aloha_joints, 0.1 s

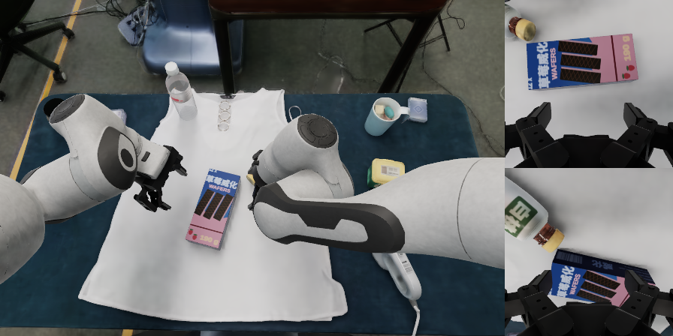R joints -60 24 79 -147 -14 157 74, 425 -13 124, 0 33 -94, -100 -2 -1, 85. L joints -8 -2 5 -146 -28 135 84, 417 177 139, -11 -33 -94, -94 35 -1, 85. Camera 173 -27 878, 38 2 -92, 1 -100 -1
[-0.139, -0.032, 0.096, -2.548, -0.483, 2.351, 1.471, 1.00, -1.045, 0.425, 1.383, -2.562, -0.246, 2.748, 1.286, 1.00]

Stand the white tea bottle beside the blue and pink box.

[-0.141, -0.123, 0.084, -2.570, -0.365, 2.306, 1.419, 1.00, -0.954, 0.409, 1.316, -2.457, -0.299, 2.600, 1.220, 1.00]
